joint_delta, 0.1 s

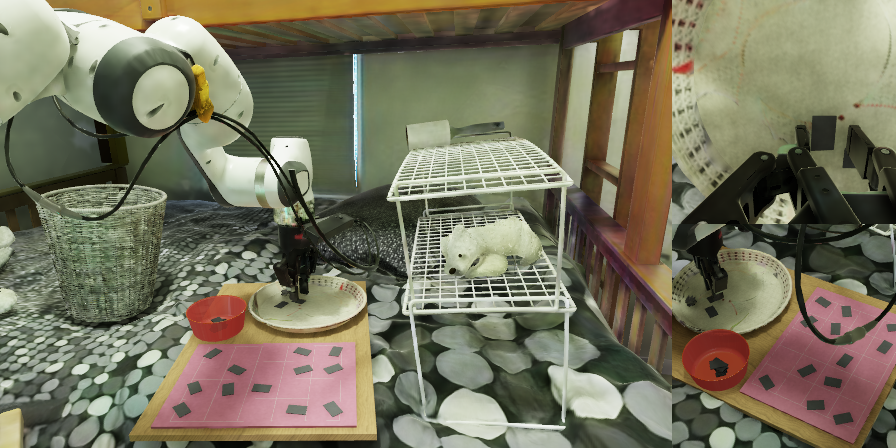R joints 11 55 22 -80 -24 132 -76, 636 337 42, -1 -1 -100, -90 -43 1, 35. Camera 225 -512 488, 50 82 -29, 85 -53 -4

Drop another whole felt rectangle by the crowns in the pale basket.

R461428511402504524484501
